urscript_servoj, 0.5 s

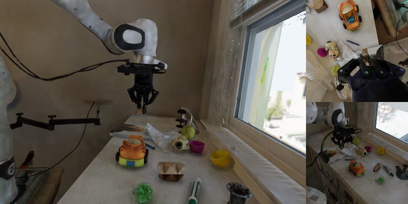R joints 13 -14 2 -133 1 121 -38, 458 125 130, 1 0 -100, -81 59 -1, 21. Camera 329 -562 266, 24 96 -14, 97 -23 8
servoj([0.2307, -0.2408, 0.0359, -2.3162, 0.0111, 2.1084, -0.6670])
rq_move(194)

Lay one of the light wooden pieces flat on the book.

servoj([0.2992, -0.1659, 0.1491, -2.2404, 0.0265, 2.1000, -0.4632])
rq_move(255)
